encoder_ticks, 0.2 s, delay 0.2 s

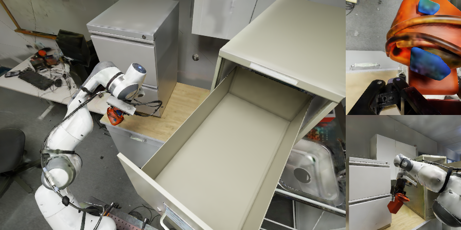R joints -119 -47 82 -72 74 54 -20, 563 197 344, -19 45 -88, -13 87 47, 57. Camera 96 -345 1110, 58 25 -77, 40 -92 0
690,1510,2985,1227,2895,2663,1823,57

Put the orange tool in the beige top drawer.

657,1570,2925,1374,2770,2592,1592,17
